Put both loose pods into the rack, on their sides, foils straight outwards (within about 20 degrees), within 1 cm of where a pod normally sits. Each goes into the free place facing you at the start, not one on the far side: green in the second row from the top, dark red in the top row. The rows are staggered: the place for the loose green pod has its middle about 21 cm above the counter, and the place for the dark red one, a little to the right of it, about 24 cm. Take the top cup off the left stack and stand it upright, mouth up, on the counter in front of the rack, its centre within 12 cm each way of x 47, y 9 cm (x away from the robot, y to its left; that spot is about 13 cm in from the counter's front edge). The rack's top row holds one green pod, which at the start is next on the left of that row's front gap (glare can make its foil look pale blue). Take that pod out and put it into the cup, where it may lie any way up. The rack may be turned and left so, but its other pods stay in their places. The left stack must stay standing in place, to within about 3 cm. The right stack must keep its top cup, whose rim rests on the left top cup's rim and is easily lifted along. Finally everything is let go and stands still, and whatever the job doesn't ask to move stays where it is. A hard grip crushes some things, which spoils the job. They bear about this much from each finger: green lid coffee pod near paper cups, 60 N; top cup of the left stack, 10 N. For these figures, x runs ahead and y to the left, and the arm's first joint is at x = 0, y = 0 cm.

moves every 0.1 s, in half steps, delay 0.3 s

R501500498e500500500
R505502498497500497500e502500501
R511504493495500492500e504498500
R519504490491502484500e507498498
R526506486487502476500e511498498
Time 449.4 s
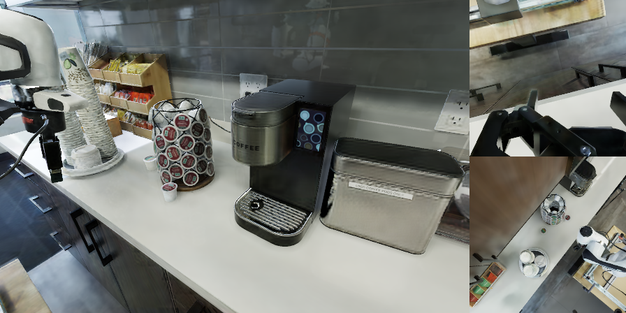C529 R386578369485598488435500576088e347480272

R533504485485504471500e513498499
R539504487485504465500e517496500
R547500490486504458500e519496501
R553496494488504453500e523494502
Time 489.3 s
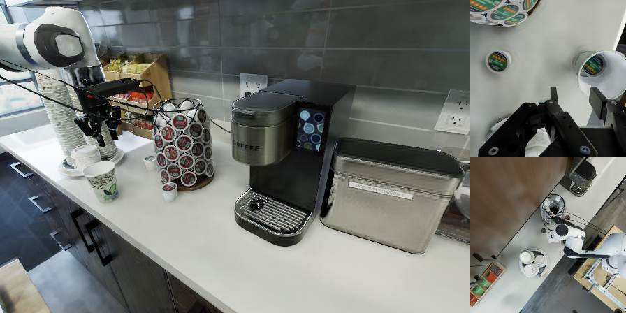C529 R401574414505600499463501407045e373475302

R537550584492494476521
R535552579493494478518
R526540563496496482510
R523536558499496485500
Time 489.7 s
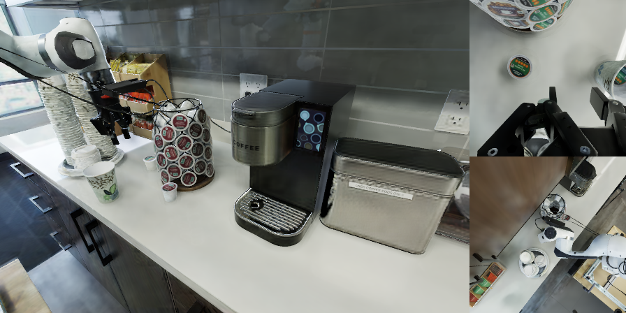C529 R405579425515599495467500406052e372477316

R522530551501496485500
R521526548503498486500
R518524543503498486500
R515522540502498488500
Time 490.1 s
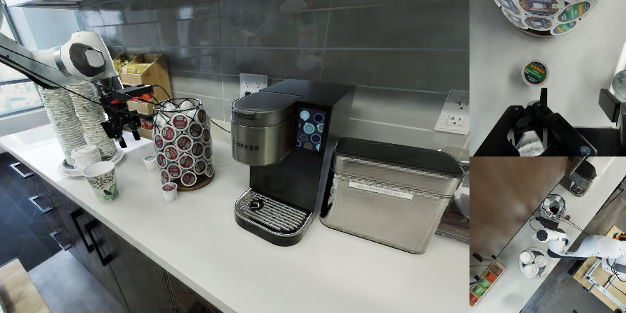C529 R408586433522597491470498405066e371481328

R512518536504498489500
R511518534503498491500
R510516531503498491500
R510516529503498491500
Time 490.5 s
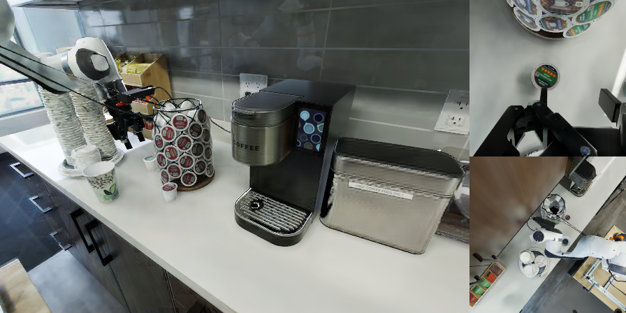C529 R410589436525596490471497404066e370483333

R509514527503500491500
R509512522505500491500
R506508519505500493500
R505506517507500494500
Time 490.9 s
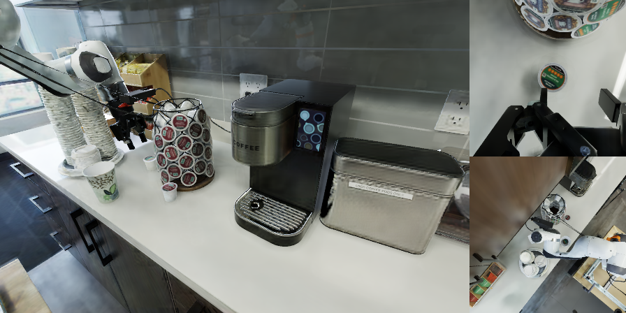C529 R411591439526596489472497404066e370484336

R505504515507500494500
R503504514507500494500
R503506510504502495500
R502506505
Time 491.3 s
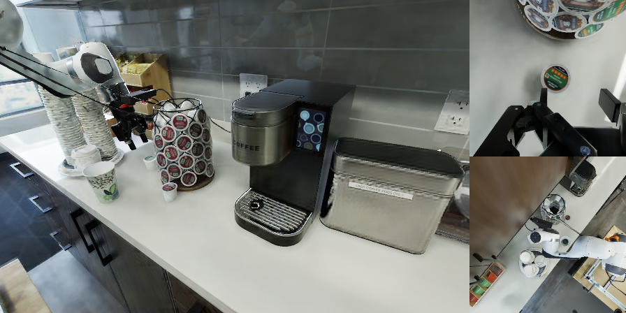C529 R411591440528596490473498404066e370485337

R504506501
R504502500
hold
hold
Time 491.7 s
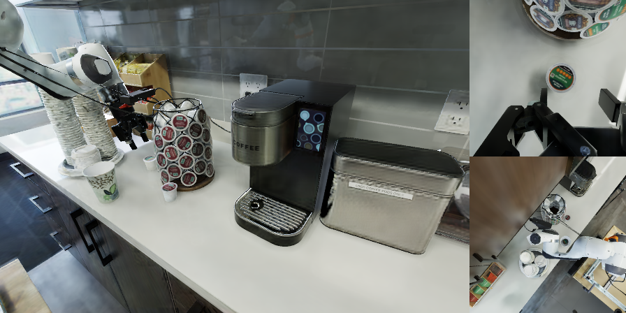C529 R411592442530595491473500404066e370485338

hold
R496498499
R497498497
hold
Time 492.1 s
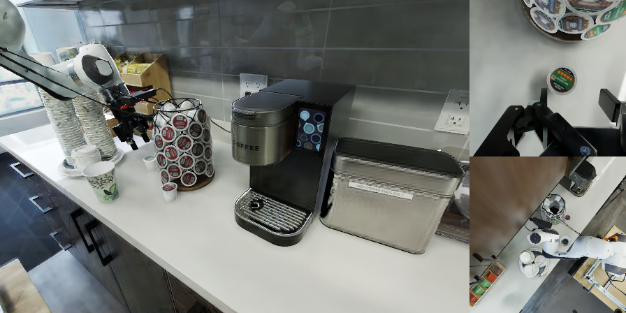C529 R412592442530595491472500404066e370486338

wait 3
R508522501
R516542504
R521556506
R523564506
R519554507
R514546507
R511536506
R507530505
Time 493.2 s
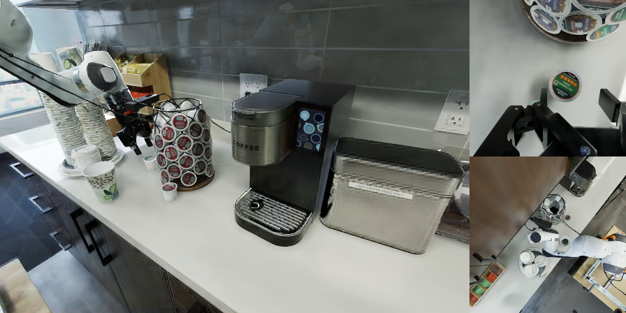C529 R415598442530595491472500404066e371487340

R508528503
R508528503
R506526500
R506526500
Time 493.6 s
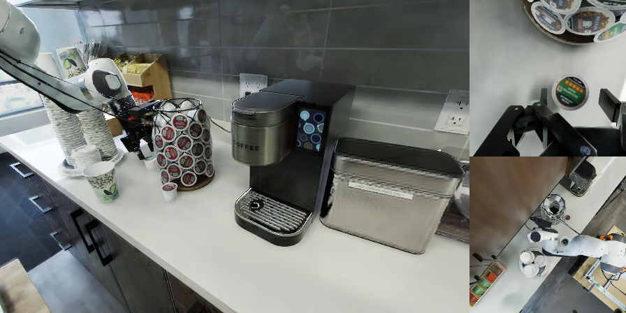C529 R416603442530595491472500404066e371489343

R506524500
R504518501
R504514501
R502510501
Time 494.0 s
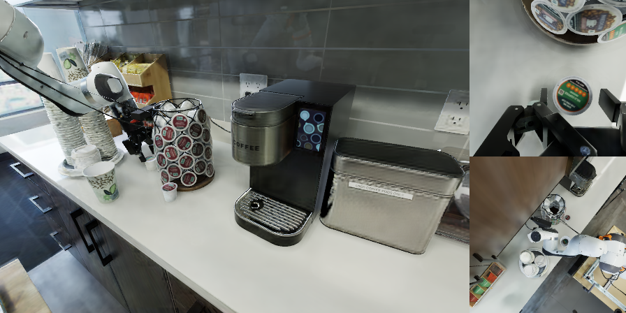C529 R417605442530595491472500404066e372490344

R501510503
R502510501
R502508501
R502506501
hold
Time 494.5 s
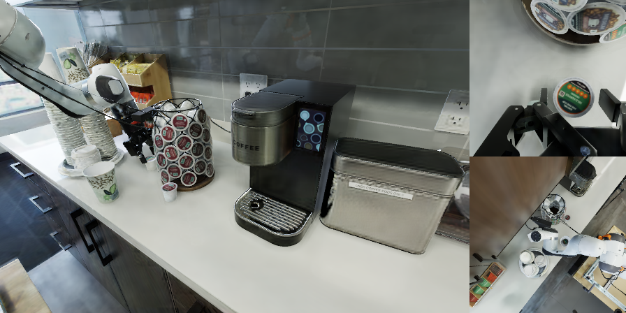C529 R417606442530595491472500404066e372490344

hold
hold
hold
R500498500500498500464
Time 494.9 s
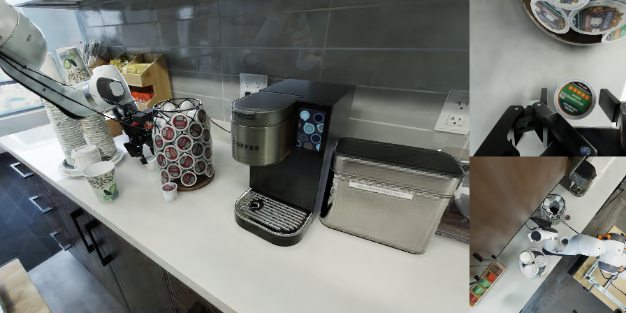C529 R417607442530595491472500404066e372490345

R500498500500498500464
R500498500500498500466
R500500500500500500476
R500500500500500500482
R500500500500500500482
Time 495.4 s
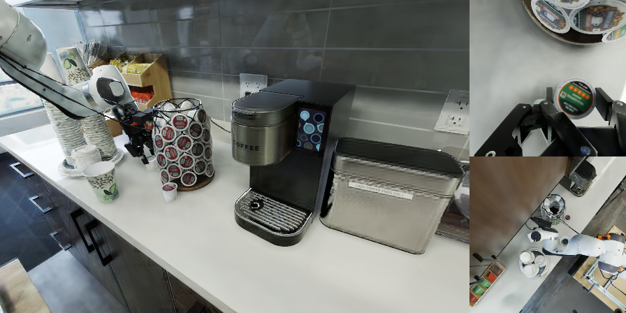C529 R417607442530595491472500404051e372490345

R500500500500500500482
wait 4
R485456499504504501490
R472410500508508501490
R463390491518520503490
R460382477526534503490
R460396458530542505490
R461414445531546507490
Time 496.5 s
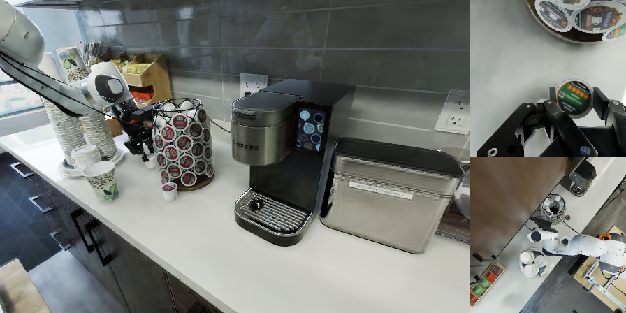C529 R416601445529595495471504404048e372488341

R461428443535548509490
R463434446538548508490
R464436446538548506490
R464436446538548506490
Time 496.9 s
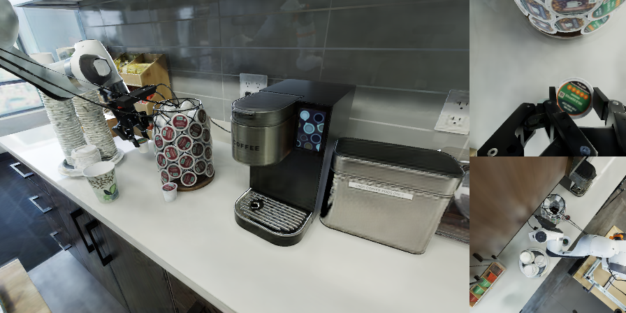C529 R412588443527596504455516412048e372482331

R464438446540546508490
R464438448540546508490
R468442448540546508490
R472444449540546508490
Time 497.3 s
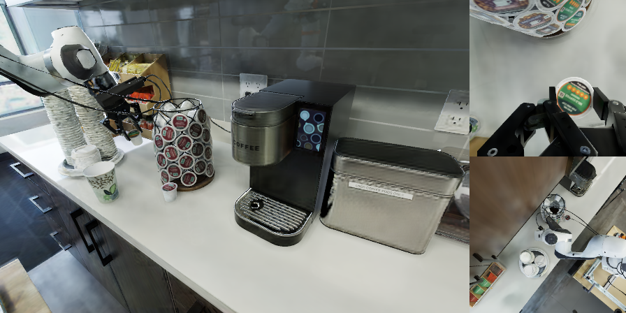C529 R408578438528595517435532430048e372477316

R478448449540546508490
R486452450539548510490
R493456450539548510490
R497460452540548508490
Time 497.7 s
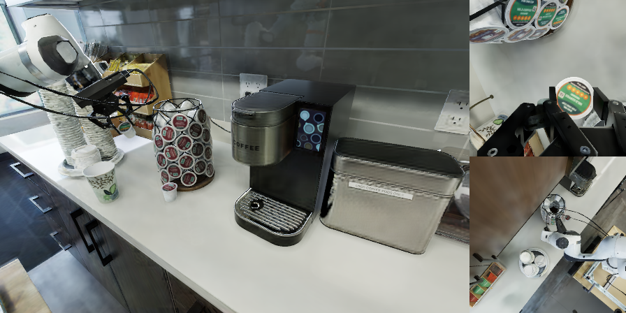C529 R405571434530591528424540449048e372474304

R500464453540548508490
R502468454540546508490
R508472454540546508490
R513476454540548508490
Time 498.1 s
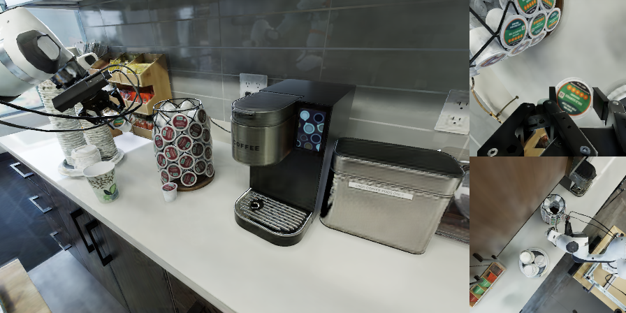C529 R404564429534586538414545475048e370474293

R519480454540548508490
R521482455541548509490
R527486457541548509490
R530488458541548509490
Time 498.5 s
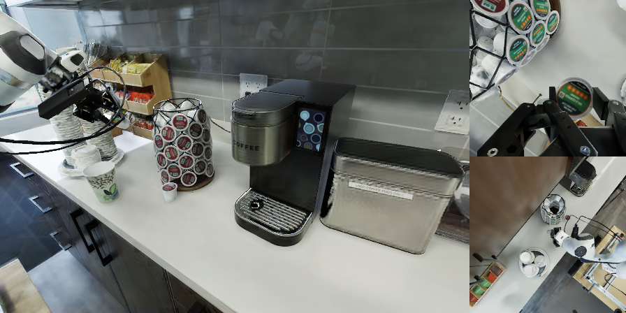C529 R405561425541579546410545502048e367475285

R535492457540546508490
R537494458540546506490
R541496460540548506490
R541496460542548507490
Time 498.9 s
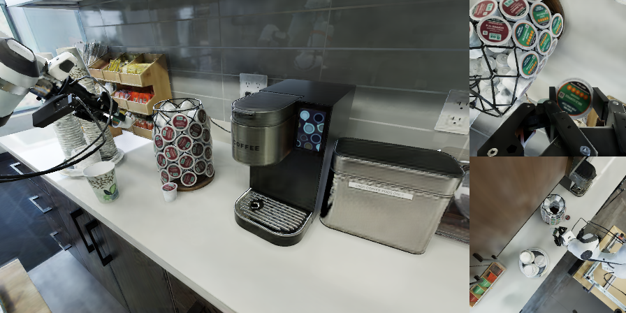C529 R409560420550570551413537533048e360476280

R542496462542548507490
R544494463542546507490
R532490471532534505490
R529488474530532505490
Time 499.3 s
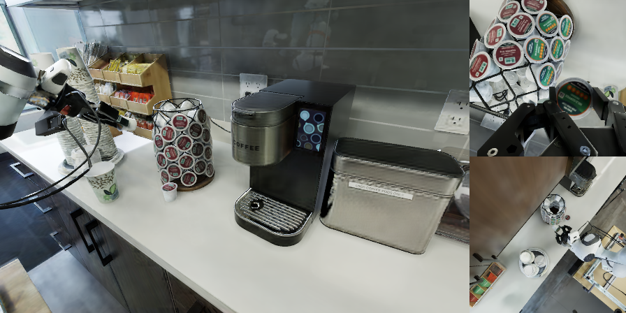C529 R415561415559562551422527557048e353477280

R527486478531530503490
R528488476529530502490
R525486479523524500490
R524486481520524499490
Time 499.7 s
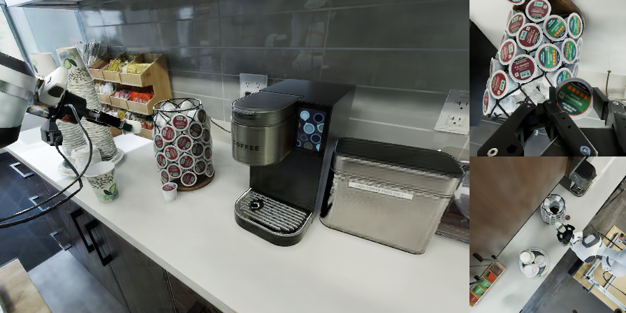C529 R418562412564558550430518569048e349477281

R526482482520524499490
R527482480522524499490
R527484480522526499490
R527484478520524497490
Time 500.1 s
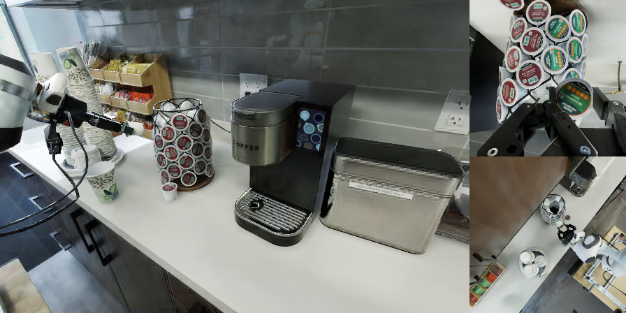C529 R420563410568555549437509577048e347478282

R521482482516520497490
R518482487512514496490
R514480490510510495490
R514480492508510495490
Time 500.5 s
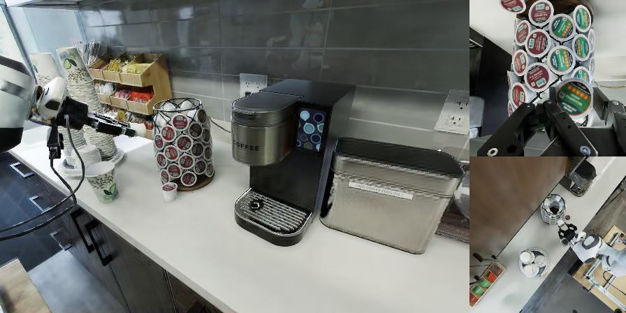C529 R423563408571553547443503582048e346478283

R512480492508508496490
R512480492508508496490
R509482493506506496490
R507488494503504497490
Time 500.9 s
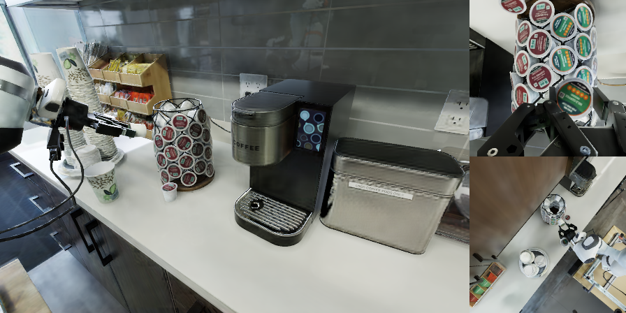C529 R423563408572552546445501584048e345478283

R503494497
hold
hold
hold
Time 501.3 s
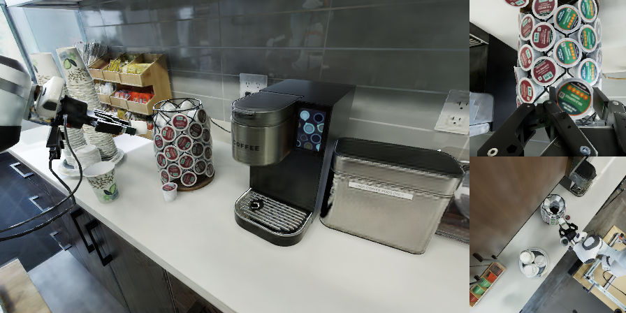C529 R425561407574549546448500585048e345478282

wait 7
R505506515500510500490
R512508530500518500490
R526514539499518502490
R534516547500510504490
R542520543500506506490
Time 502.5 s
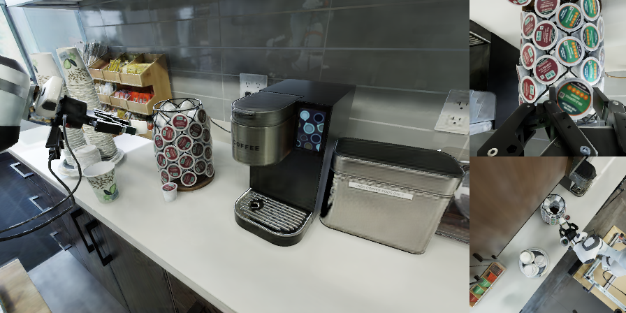C529 R425561407576548544450501586048e345478282

R544520538500504506490
R539516534
R531512531
R526510527
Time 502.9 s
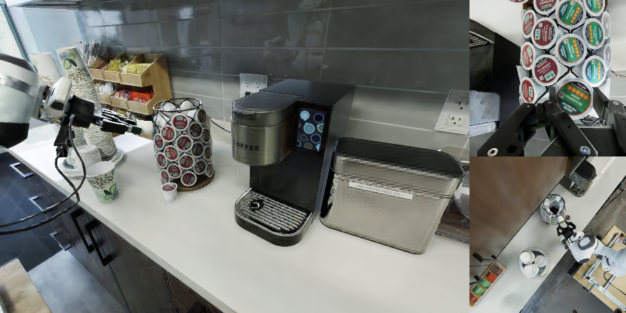C529 R429562410578548539455501589048e348476288

R525508524
R526508522
R525506520
R523506519
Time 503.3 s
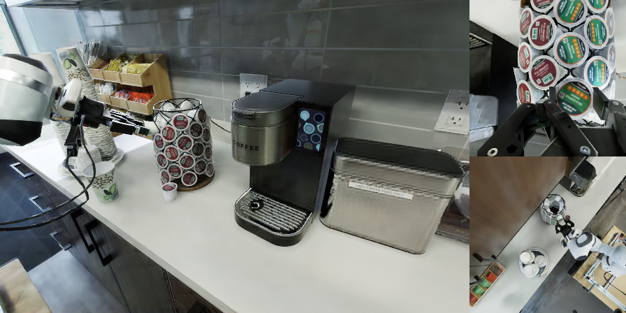C529 R433564413578549539455501589048e352475293

R520506516
R516506514
R513504511
R511504510
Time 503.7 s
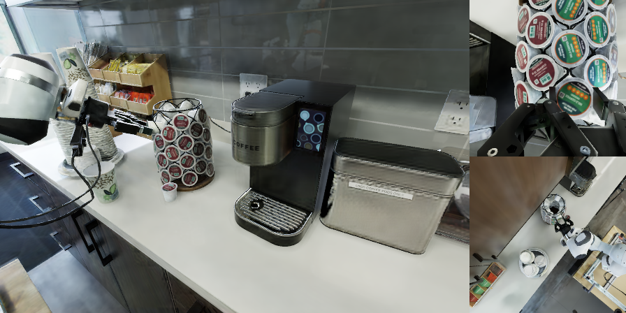C529 R435564414578549539455501589048e353475295

R509504510
R509504510
R507504509
R505504508
R500504504
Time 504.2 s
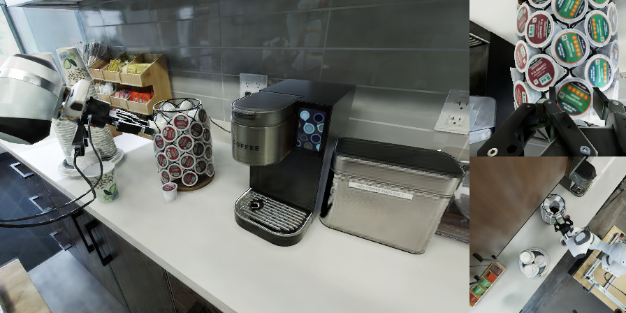C529 R436564415578549539455500589048e354475295

hold
hold
hold
hold
